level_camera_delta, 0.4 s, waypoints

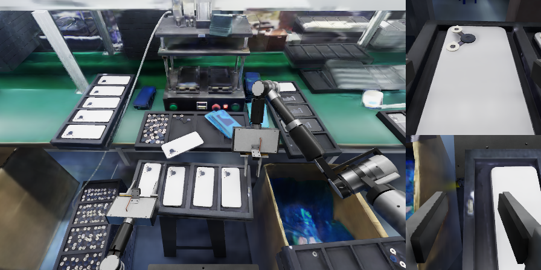R 172 612 343, -3 80 -60, -100 2 8, 34. L -229 701 344, 6 30 95, 100 -3 -6, 81. Base. Head 0 50. Camera 653, 0 76 65, 100 0 0

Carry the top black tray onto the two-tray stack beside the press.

R502509503500500500498 L499492486494479499499 B500500500 E500500
